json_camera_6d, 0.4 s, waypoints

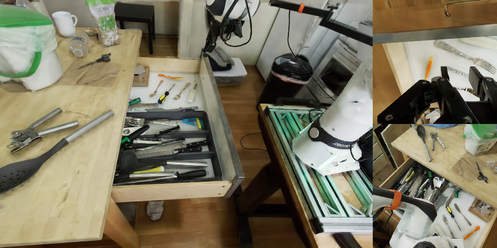R 94 -349 876, -31 52 80, -7 83 -56, 30. Camera 457, 7 -65 -75
{"arm": {"position": [0.094, -0.349, 0.876], "rotation": [0.949, 0.226, 0.219, -0.068, 0.827, -0.558], "gripper": 0.030}}

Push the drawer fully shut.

{"arm": {"position": [0.184, -0.288, 0.853], "rotation": [0.957, 0.174, 0.232, 0.004, 0.791, -0.611], "gripper": 0.029}}
